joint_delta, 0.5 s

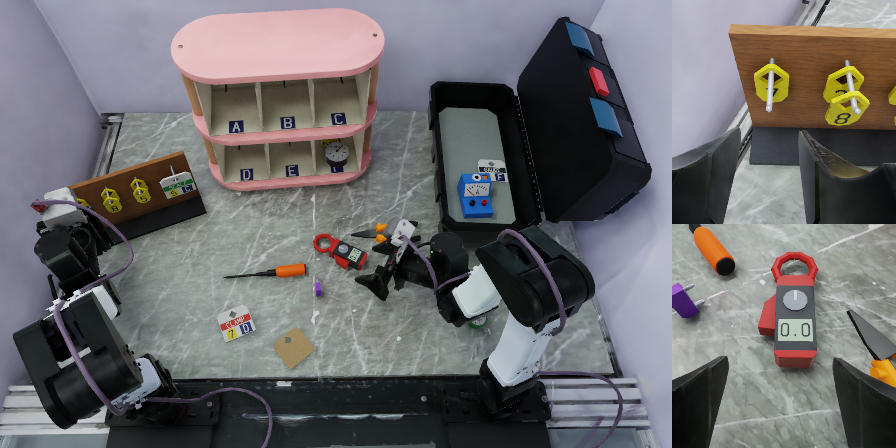R joints 23 101 16 64 -37 -12, 277 -79 46, 46 85 -26, 88 -48 -1, 76. L joints 33 74 19 41 10 2, 324 487 130, 90 39 -20, 40 -92 0, 41. Camera -185 13 961, 52 -3 -85, -2 -100 2

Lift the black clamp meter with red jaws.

R519557525557528510501 L500500500500500500501
